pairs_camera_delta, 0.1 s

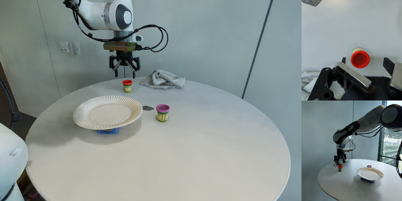R -127 -115 834, -3 90 43, -98 -10 15, 87. Camera 346, 3 -90 -44

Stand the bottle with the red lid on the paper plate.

position x=+5 y=+0 z=+8 rotation rx=+0.1 ry=-1.2 rz=-0.4 grip=+1
